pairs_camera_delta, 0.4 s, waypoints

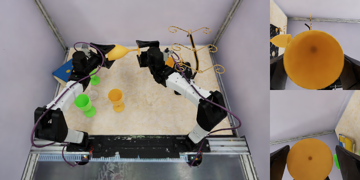R 24 -222 862, -21 -73 65, 5 66 75, 86. L -118 -200 842, 58 -70 42, 0 -52 -86, 82. Camera 954, -3 -48 -87

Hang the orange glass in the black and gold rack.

R: position x=+0 y=-4 z=-5 rotation rx=+0.5 ry=-0.4 rz=+0.3 grip=+1 | L: position x=+0 y=-1 z=+2 rotation rx=-0.1 ry=+0.2 rz=-0.1 grip=-11
